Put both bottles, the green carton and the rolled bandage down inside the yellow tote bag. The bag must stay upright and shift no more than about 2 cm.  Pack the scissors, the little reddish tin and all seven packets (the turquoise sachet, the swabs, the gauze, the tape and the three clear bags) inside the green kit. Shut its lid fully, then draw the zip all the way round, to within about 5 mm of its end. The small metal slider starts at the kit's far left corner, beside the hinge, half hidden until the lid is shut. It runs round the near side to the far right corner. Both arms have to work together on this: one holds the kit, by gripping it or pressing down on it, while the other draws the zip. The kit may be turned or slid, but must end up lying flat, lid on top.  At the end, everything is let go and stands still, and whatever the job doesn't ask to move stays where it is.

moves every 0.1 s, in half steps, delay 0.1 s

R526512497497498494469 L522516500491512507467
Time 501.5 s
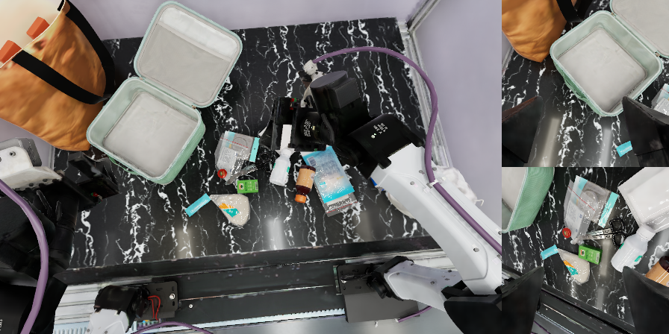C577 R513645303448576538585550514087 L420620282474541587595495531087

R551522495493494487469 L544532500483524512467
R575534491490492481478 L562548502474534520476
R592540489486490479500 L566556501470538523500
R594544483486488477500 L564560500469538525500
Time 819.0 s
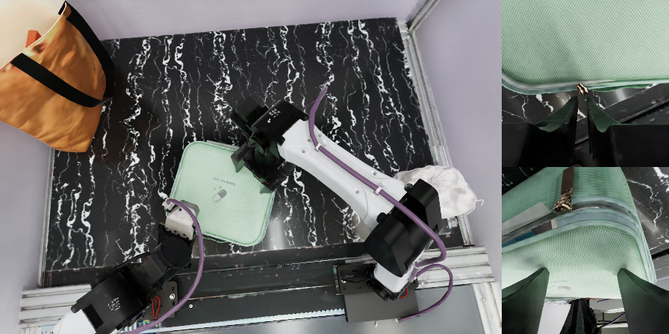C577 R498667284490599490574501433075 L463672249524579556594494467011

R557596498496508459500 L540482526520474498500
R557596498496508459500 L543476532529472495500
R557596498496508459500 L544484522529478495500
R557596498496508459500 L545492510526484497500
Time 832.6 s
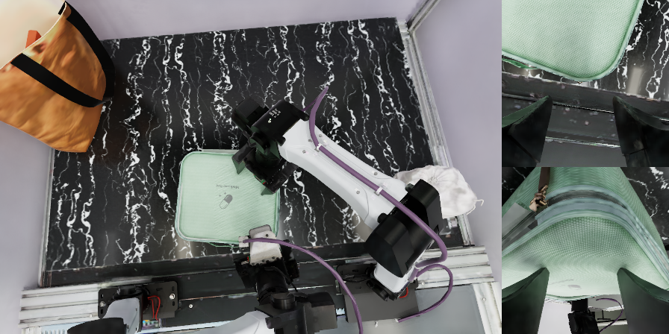C577 R499666283490599488574499433075 L505664241486575564595492529070

R503452512505510494500 L377456506462504518500
R503452512505510494500 L400472492468508521500
R533454495511500489460 L402474490466508521500
R569468473516490481460 L400474490464508519500
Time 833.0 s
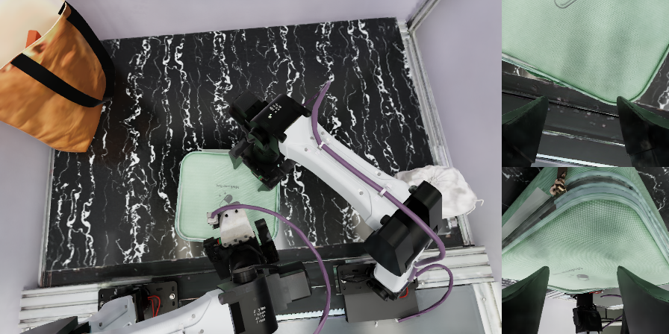C577 R497662285488599491573502432070 L493658246483582555594496534075

R569476471514490481466 L413478489468508517500
R580464466522484482492 L410474491466506515500
R580456468528480483495 L415474490464508515500
R569470473524484484500 L427480487468508515500
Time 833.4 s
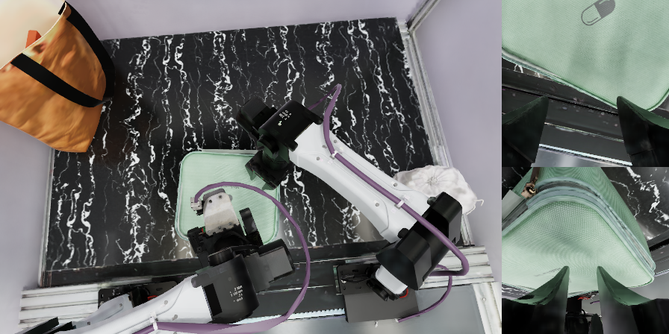C577 R505660281495600494576500435031 L485656249480587546593502536075

R573468475526482484500 L427478491467508513500
R579470476528478483500 L433474487465510511500
R568480479522482482500 L445474485469510509500
R571474477526480482500 L446472499464510496500
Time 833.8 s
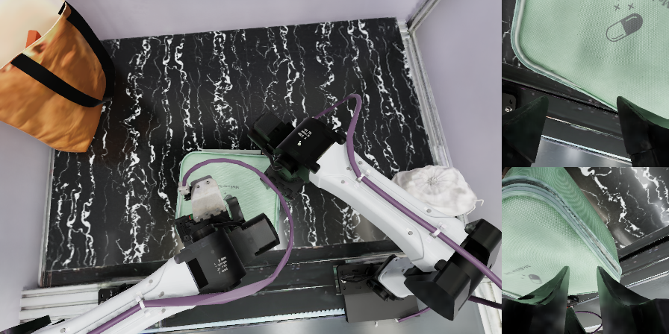C577 R514658275501600502582500442030 L478655252476590536592510538075

R573472475528478483500 L451476507459514486500
R582478464530476479500 L463484525454512475500
R578474462534474479500 L487490535453514467500
R562478464536472479500 L515498532454520461500
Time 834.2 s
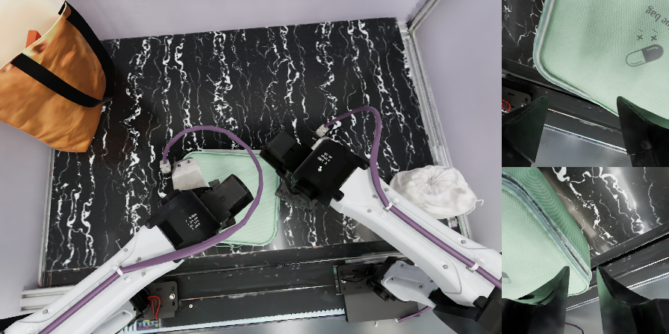C577 R523655269506599512588500452030 L470655258478596520591512540075

R552486463534474477500 L531512531452522459500
R536494465536476479500 L529530515463520468500
R525500466538478484500 L524536502474520473500
R510502465539478490500 L517530488486518481500
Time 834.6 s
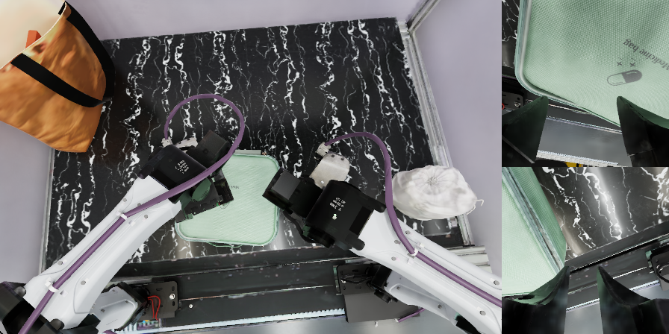C577 R527654260510596525595499468030 L472660266492600503593507537075

R495504467543482494500 L510530481489516485500
R477506468542484498500 L502530480491512491500
R465512468544486500500 L500530482493510491500
R457514470544488502500 L500518484493508493500
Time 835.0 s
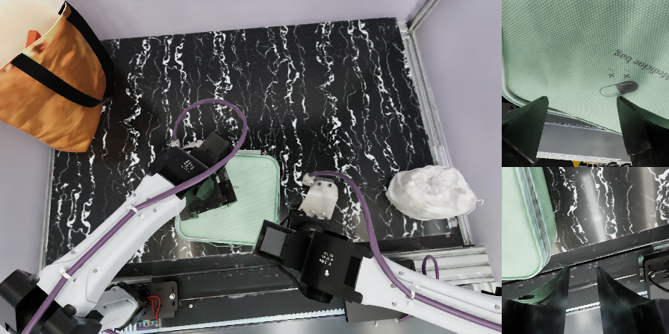C577 R525656250508592539599498484030 L474666266496600501594503534075

R451518471544488500500 L498508484493508493500
R448522473544488500500 L493518487492508499500
R444520472544488502500 L487530491494508503500
R444514476544488506500 L483540490493508507500
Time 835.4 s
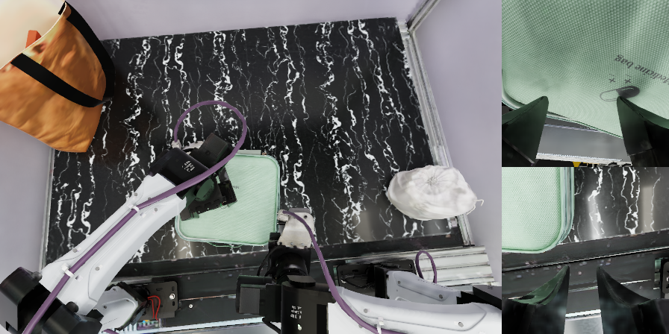C577 R516661240503585552600498498030 L474667266497600501594503534075

R447506483541488508500 L481546488491508509500
R452496495537492512500 L477550488491508511500
R458492516529496513500 L475556487489508513500
R465492531525500514500 L473560487488508515500
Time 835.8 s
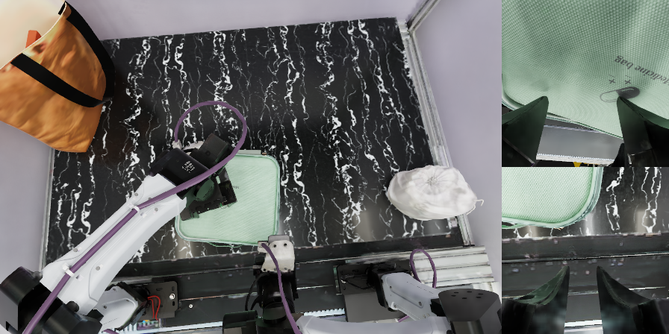C577 R511667234500579561600495507030 L474667266497600501594502533075

R472494537521502512500 L471562487488506515500
R480498538519502510500 L469566487488506517500
R488498535518502506500 L469564487490506517500
R497494532516502504500 L467568485488506519500
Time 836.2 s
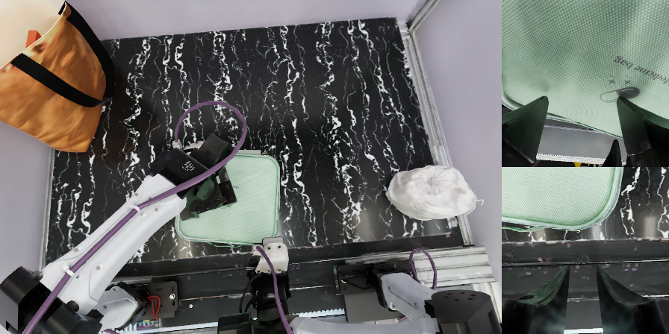C577 R506668234495576564600500507030 L474667266497600501594502533075

R503494528516500500500 L466572483486506519500
R507494529516500500500 L462576480486506521500
R509492529516500498500 L460580478484506523500
R511492529516502498500 L460582478484506523500
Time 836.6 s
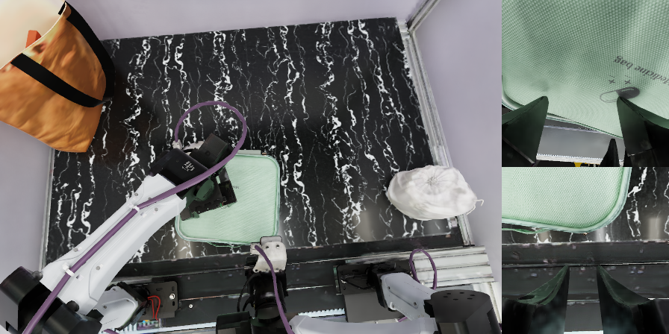C577 R505668235494576565600502507030 L474667266497600501594502533075

R508490525514502499500 L460580478484506523500
R506492519510502499500 L460580478484506523500
R507494511506500499500 L460580478484506523500
R506496505 L460580478484506523500
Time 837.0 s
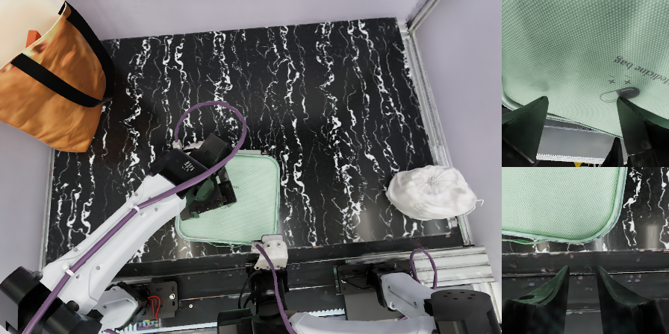C577 R506668238494572569600501507030 L474667266498600501594502533075

R504498500 L460580478484506523500
R504498498 L460580478484506523500
R502498498 L460580478484506523500
L460580478484506523500
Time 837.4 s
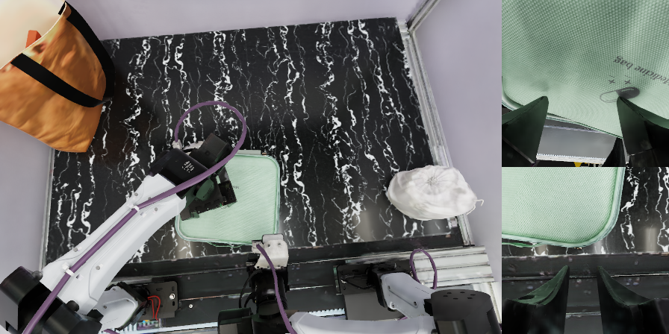C577 R506668238495571570600500507030 L474667266498600501594502533075

L460580478484506523500
L460580478484506523500
L460580478484506523500
L460580478484506523500
L460580478484506523500
L460580478484506523500
L460580478484506523500
L460580478484506523500
L460580478484506523500
L460580478484506523500
L460580478484506523500
